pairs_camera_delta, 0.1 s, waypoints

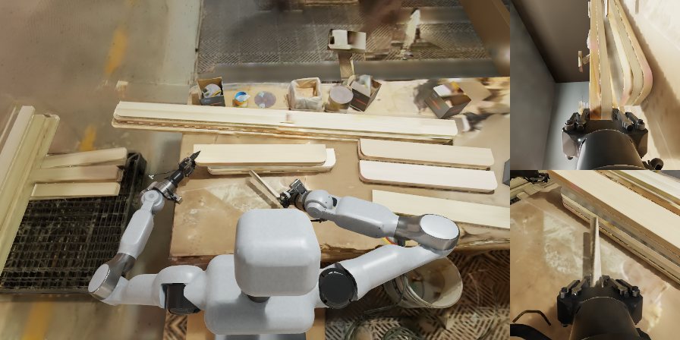R 104 117 1272, -40 1 92, 72 -62 31, 21. L -257 -71 1339, 60 -69 40, -4 47 88, 38. Camera 1254, -1 -47 -88

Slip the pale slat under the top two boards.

R: position x=-40 y=+7 z=-8 rotation rx=-0.9 ry=+3.5 rz=+4.9 grip=-14 | L: position x=+0 y=-4 z=-8 rotation rx=+0.5 ry=-0.4 rz=+0.3 grip=-10
